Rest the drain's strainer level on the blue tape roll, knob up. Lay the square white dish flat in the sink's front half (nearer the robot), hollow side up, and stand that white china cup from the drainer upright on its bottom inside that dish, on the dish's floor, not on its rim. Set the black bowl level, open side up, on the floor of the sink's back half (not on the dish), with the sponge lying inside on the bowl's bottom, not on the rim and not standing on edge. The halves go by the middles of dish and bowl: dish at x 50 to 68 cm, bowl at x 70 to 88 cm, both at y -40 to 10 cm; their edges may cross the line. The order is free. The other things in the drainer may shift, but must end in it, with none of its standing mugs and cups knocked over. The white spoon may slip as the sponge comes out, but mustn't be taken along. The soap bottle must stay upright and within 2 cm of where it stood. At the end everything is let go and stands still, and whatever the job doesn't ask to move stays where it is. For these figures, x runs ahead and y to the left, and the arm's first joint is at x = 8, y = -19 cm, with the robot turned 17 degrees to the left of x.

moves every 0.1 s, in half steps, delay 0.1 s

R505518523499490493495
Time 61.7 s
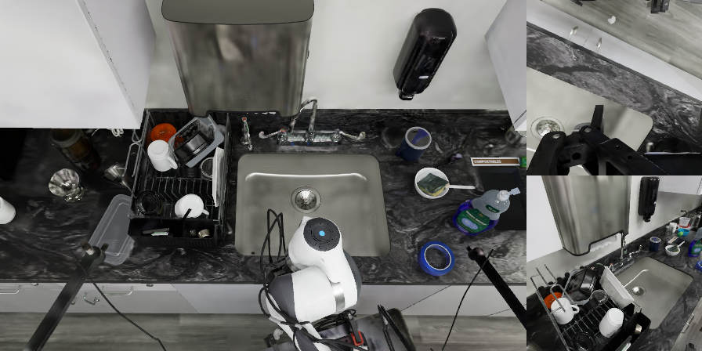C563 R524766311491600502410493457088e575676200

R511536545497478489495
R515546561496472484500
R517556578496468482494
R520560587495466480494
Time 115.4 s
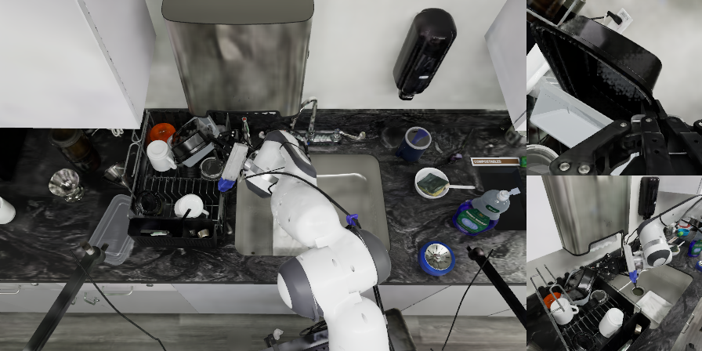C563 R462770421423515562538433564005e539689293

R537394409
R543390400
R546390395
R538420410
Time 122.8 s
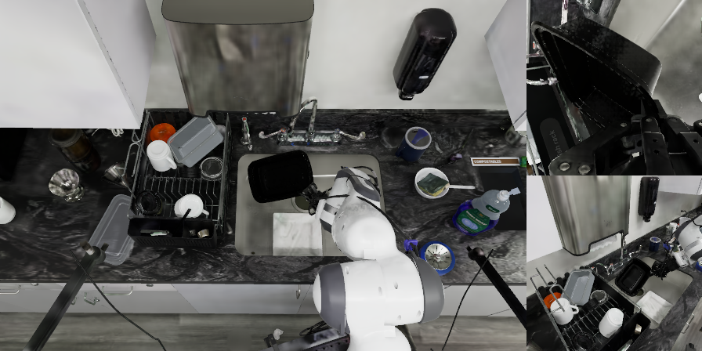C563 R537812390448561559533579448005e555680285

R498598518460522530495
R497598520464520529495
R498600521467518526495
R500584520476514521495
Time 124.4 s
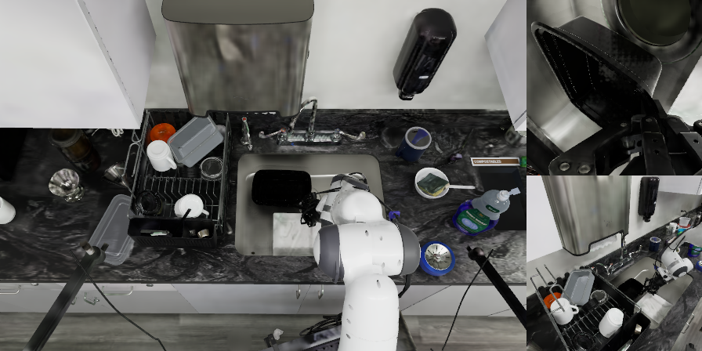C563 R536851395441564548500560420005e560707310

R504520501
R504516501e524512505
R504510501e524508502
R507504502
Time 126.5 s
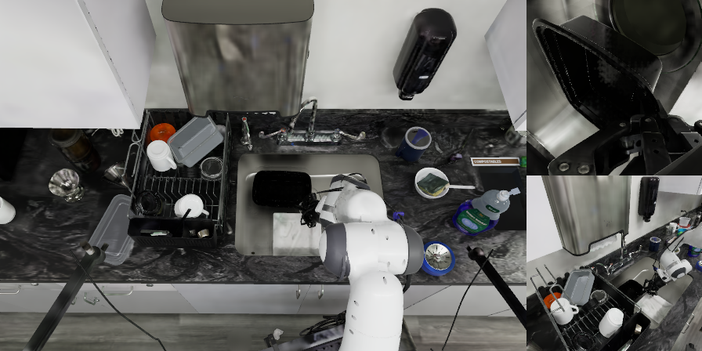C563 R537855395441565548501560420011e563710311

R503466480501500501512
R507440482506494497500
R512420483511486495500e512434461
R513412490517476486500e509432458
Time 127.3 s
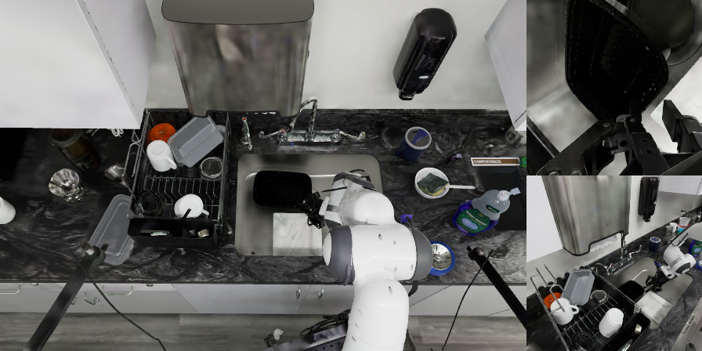C563 R540846392442568545522566428028e564702306

R509432494526458478500
R510432496524458476500
R510432496526458475500
R509432494526456475500
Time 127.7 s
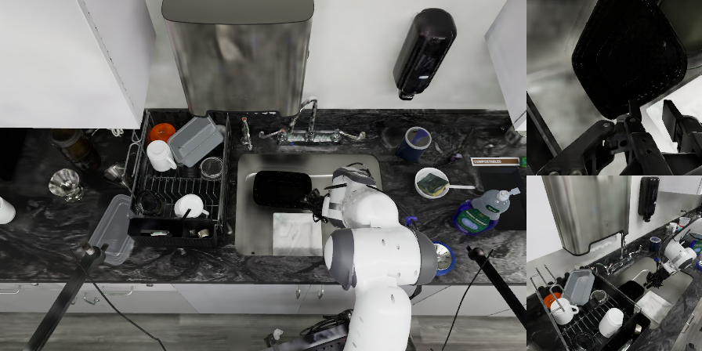C563 R542839392442570542545570445028e564697303

R507432493524456474500
R511432492522456473500
R517432492519456473500
R528432489515456475500
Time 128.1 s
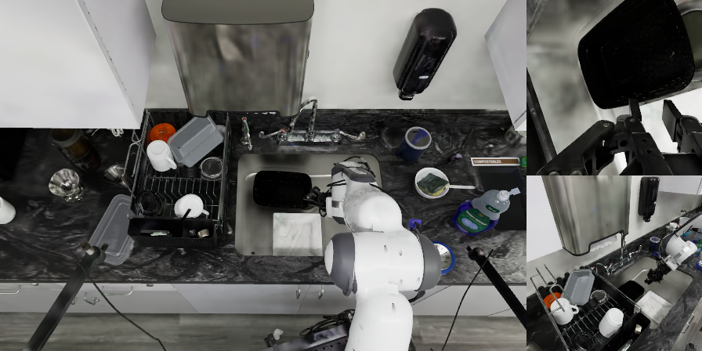C563 R545832393443573538565568466028e563693299

R538432488512458475500
R548432484508458473510
R555432483503456475510
R561432477498458474515
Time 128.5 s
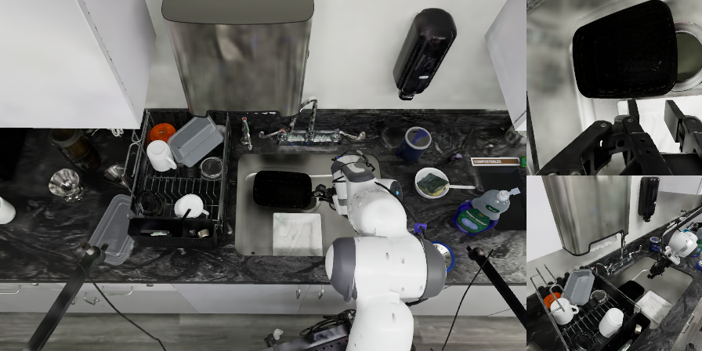C563 R555824393449581530582556488038e563688295

R564432477493460476509
R547442482490472484506
R550444485488474484509
R555446485486474483509
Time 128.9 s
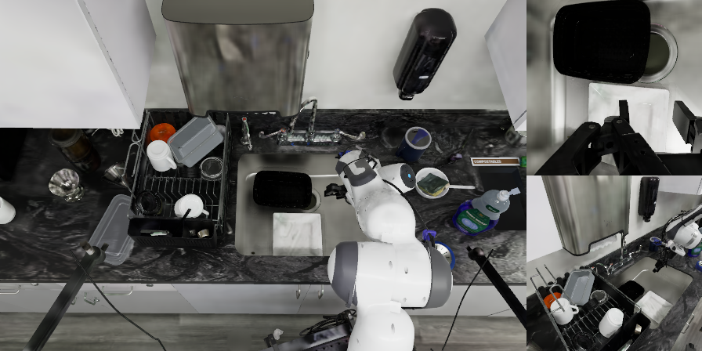C563 R564818390456587522589545503048e563685292

R550452485485476484506
R557450487486476483508
R563448484483474480509
R555452485485478481506
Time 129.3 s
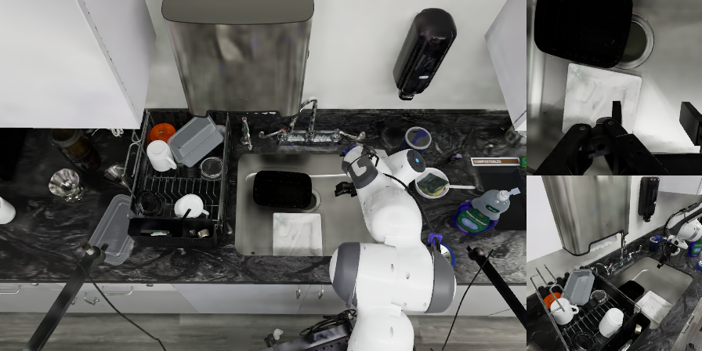C563 R575813389463592513593535515062e564684290

R560450487485478481509
R565450487485476479508
R560454487485480481505
R568456490485480481509
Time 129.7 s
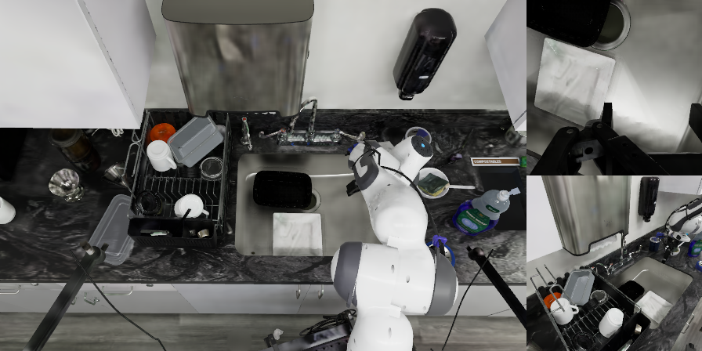C563 R585808388473596505593524527073e564684290

R575460491485478481509
R572466494486480483506
R579474499486480483500
R586482503485480481500
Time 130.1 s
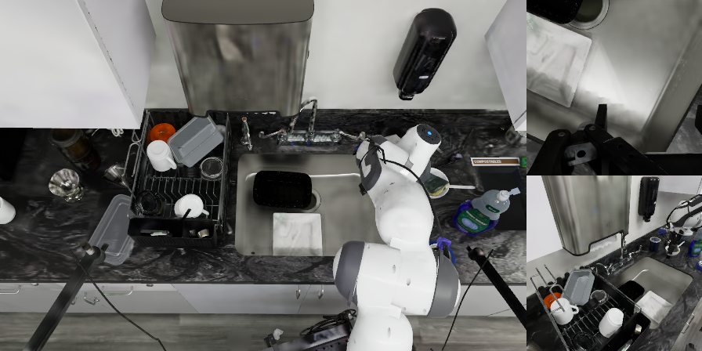C563 R598803388484599499592515537082e565684290

R588486504485480481500
R592492509486480483500
R596494513488482484500
R600496514486482486500
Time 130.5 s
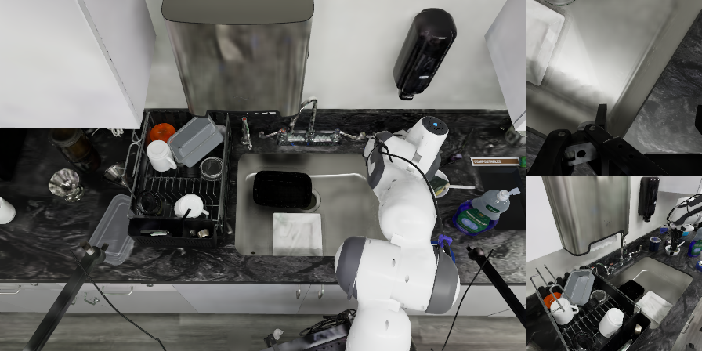C563 R609801389492600496589509545082e567686293

R603498514486484486500
R603500517486486486500
R604502519486486486500
R579502515487490490500
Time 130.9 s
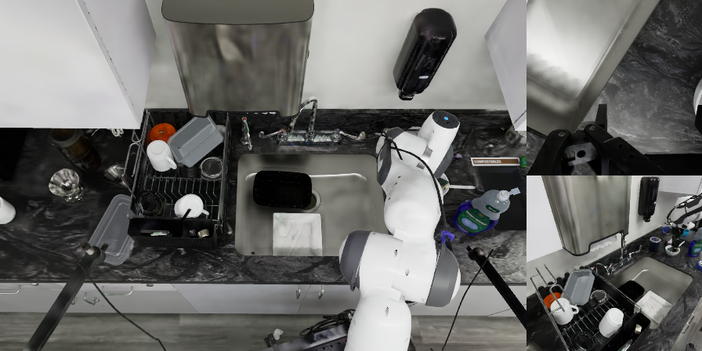C563 R624801391500600493585503552082e570691297

R578502517487490490500
R580502517489490488500
R589500517487488487500
R575500514487490490500
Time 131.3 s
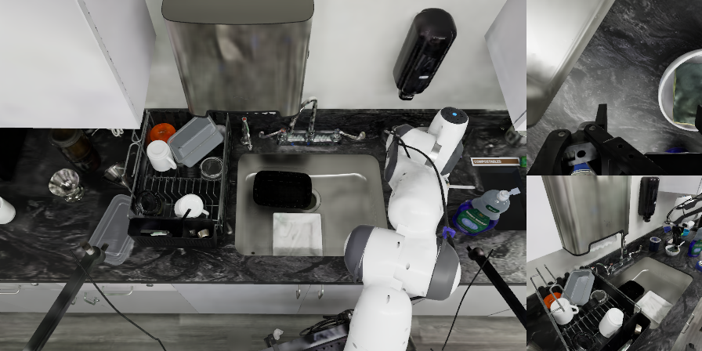C563 R635802394506599492582500557082e573697301

R569500511487492490500
R559500510489494491500
R552498508489494491500
R545498506490496493500
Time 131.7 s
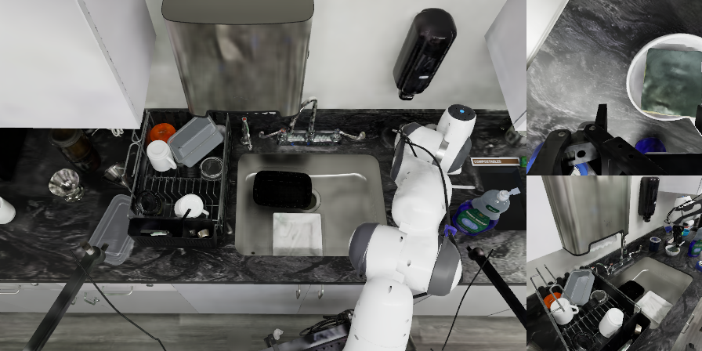C563 R646803396511599490579497561082e577703304

R538496505489496494500
R530496502490498496500
R525496500490498496500
R524496499490498496500
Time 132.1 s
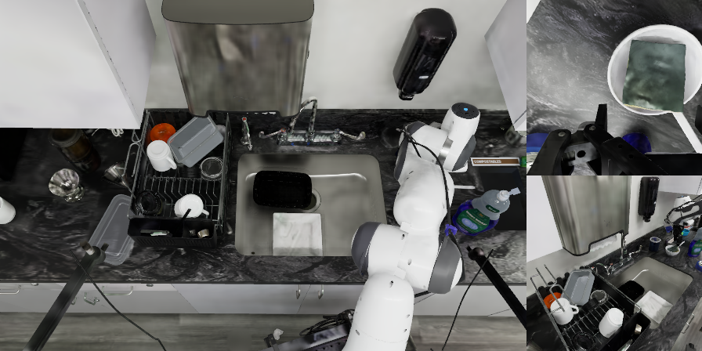C563 R651804397514599490577496564082e579706306

R523496498490498496500
R523494498490498496500
R516494496492500497500
R510494493492502497500
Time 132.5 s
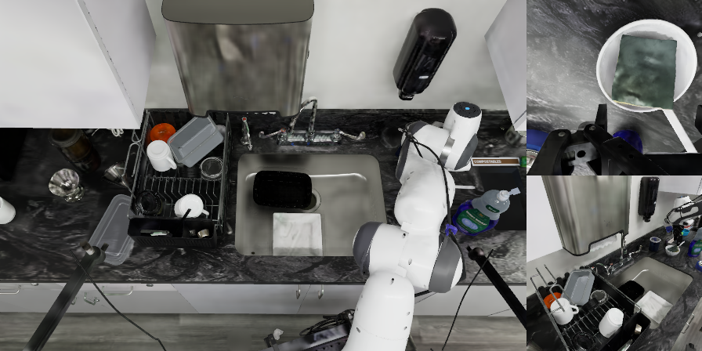C563 R654804398515598490576495565082e580708307

R504494493490502498500
R503494492490502498500
R500494492492502500500
R502494490492502500500
